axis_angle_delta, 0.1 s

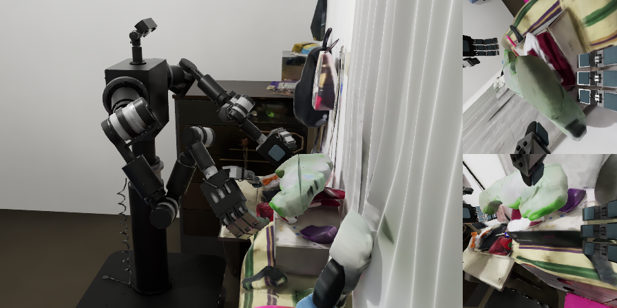R 453 -464 351, 45 82 -36, 2 39 92, 97, tips -110 -48 141, -147 -157 135, -121 -177 135, -96 -197 127. L 585 -63 353, 26 -96 13, 19 -8 -98, 82, tips -112 54 138, -135 145 136, -110 165 136, -85 183 128. Camera 518 -1837 1006, -10 93 -34, 99 11 0

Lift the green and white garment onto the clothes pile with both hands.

right position: 0.0 -0.1 0.2; rotation: 0.46 -0.62 -0.64 0.6; gripper: 9.7; thumb: 0.0 -0.1 0.0; index: 0.0 0.0 0.0; middle: 0.0 0.0 0.0; ring: 0.0 0.0 0.0
left position: 0.0 2.8 0.2; rotation: 0.39 0.91 -0.18 1.0; gripper: 8.1; index: 0.0 -0.1 0.0; middle: 0.1 -0.1 0.0; ring: 0.1 -0.1 0.0
